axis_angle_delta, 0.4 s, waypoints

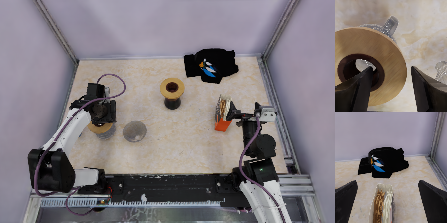R 243 -298 284, 98 -5 19, -4 -100 -7, 91. L 277 279 106, 42 1 -91, 5 -100 1, 55. Camera -157 -31 955, 49 3 -87, 0 -100 -4

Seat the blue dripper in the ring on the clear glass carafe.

right position: 0.0 0.0 0.0; rotation: 0.16 -0.98 0.15 0.1
left position: -1.4 0.8 5.5; rotation: 0.60 -0.77 0.21 0.9; gripper: 5.5
